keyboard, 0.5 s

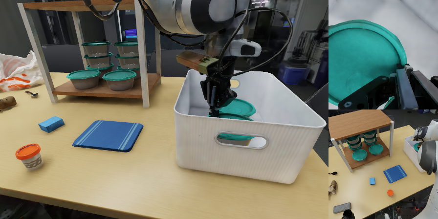R 144 250 466, 0 100 1, -40 -1 92, 8. Camera 338, -1 46 89, 100 2 0

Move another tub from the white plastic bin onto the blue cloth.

> a7 r126 w1 q1 x8
